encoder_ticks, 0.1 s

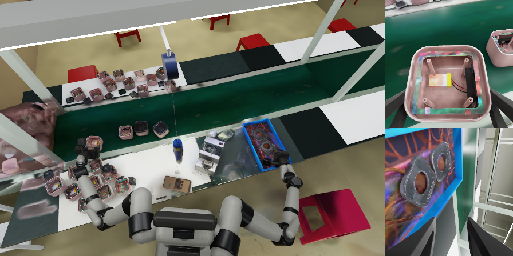R joints 16 63 21 -90 -33 -28 -11, 498 -490 152, 90 14 -42, 41 8 91, 35. L joints 10 44 39 -84 25 25 -41, 439 620 126, 86 5 -50, 6 -100 0, 83. Camera -82 -20 1304, 51 3 -86, 8 -100 2
2225,2769,2285,1027,1670,1725,1925,35,2166,2546,2497,1088,2334,2332,1581,83

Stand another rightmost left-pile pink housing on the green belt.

2225,2769,2285,1027,1670,1725,1925,36,2134,2519,2467,1100,2325,2341,1626,73
